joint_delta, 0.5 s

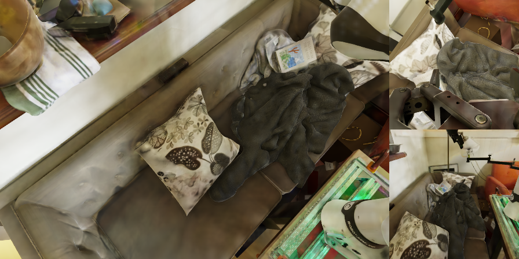R joints -20 -15 3 -131 -44 106 -34, 381 -289 678, -25 -63 -73, -61 69 -39, 87. Camera 322 371 1122, 29 -26 -92, -66 -75 0

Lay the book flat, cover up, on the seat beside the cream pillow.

R375867577749273625355500
